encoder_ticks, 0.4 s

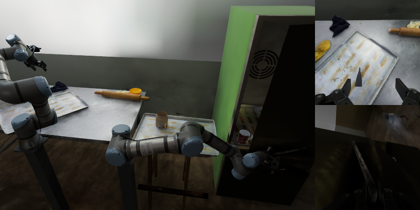R joints -173 -168 -47 9 122 66, 125 -1329 36, 62 -69 -37, -36 17 -92, 25. L joints -45 -53 -110 -85 70 40, 377 409 433, 48 1 -88, 1 -100 0, 88. Camera -880 -711 965, 85 13 -52, 15 -99 0
75,135,1518,2146,3438,2798,25,1538,1441,794,1082,2847,2508,88

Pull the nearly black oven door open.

70,138,1522,2134,3445,2795,46,1538,1441,794,1082,2847,2508,88
